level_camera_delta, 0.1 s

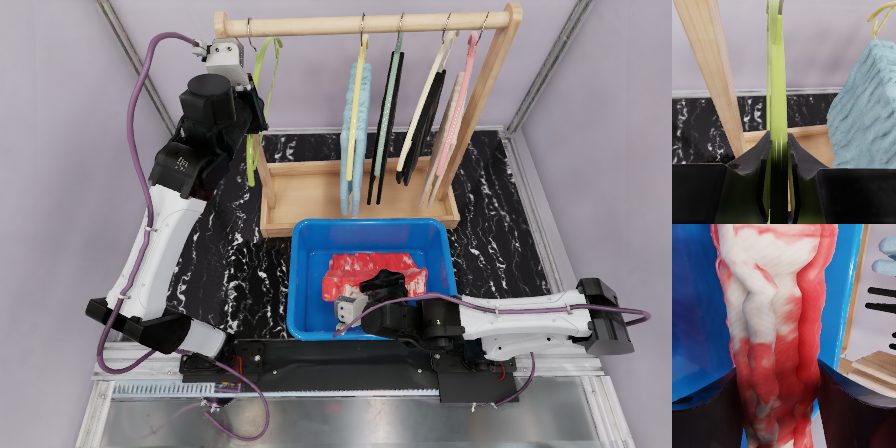R 100 803 304, -38 61 70, -3 -76 65, 50. L -156 490 553, 13 18 98, 99 -13 -10, 11. Camera 957, -1 87 50, 100 1 0

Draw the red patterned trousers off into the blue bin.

R499521487480501500459 L492495496503499501489
